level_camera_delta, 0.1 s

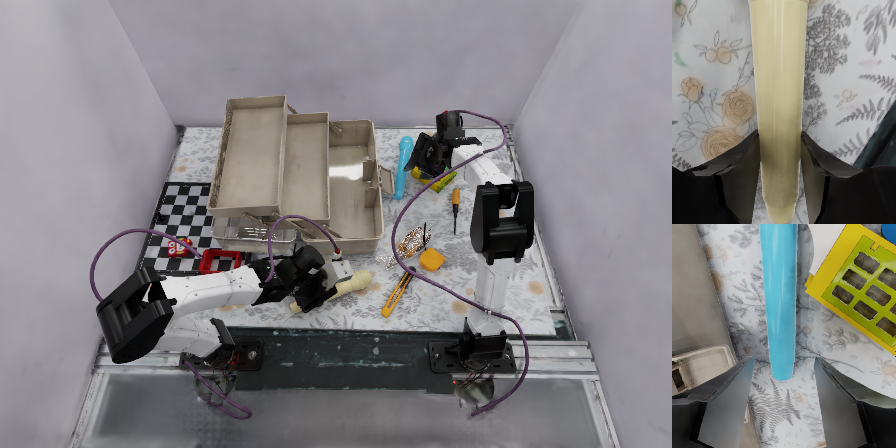R 211 859 698, -24 79 57, 89 42 -20, 51. L -68 922 335, 50 84 22, 39 0 -92, 32. Camera 947, -2 86 52, 100 2 0

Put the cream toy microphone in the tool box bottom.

R500500500500500500501 L500470500500500500468
